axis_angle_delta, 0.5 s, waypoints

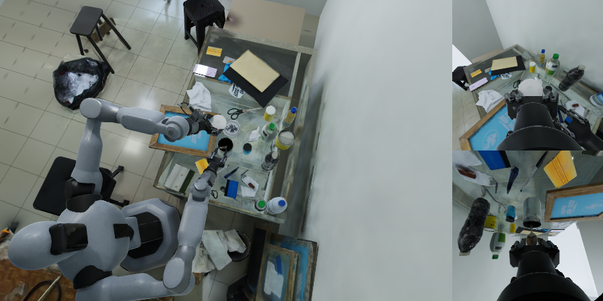R 643 271 207, 54 71 -46, -80 59 -3, 40. L 651 373 314, 63 22 -74, 32 -95 0, 86. Camera 552 -99 1441, 8 28 -96, 96 -28 0

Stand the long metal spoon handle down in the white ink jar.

right position: 0.2 0.6 -4.4; rotation: -0.51 0.70 0.50 0.4; gripper: 0.0
left position: 0.0 0.1 0.0; rotation: -0.84 0.47 0.27 0.3; gripper: 4.6
